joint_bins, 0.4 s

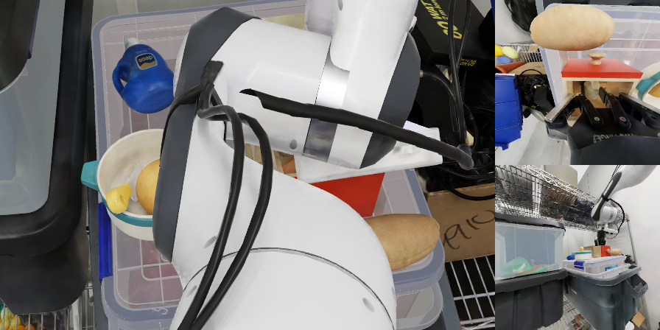R joints 6 18 -21 -93 13 123 -25, 697 -128 316, 25 3 -97, -11 99 0, 39. Camera 151 -11 1006, 61 -4 -79, -7 -100 0

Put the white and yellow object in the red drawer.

127 129 129 129 128 126 128 112
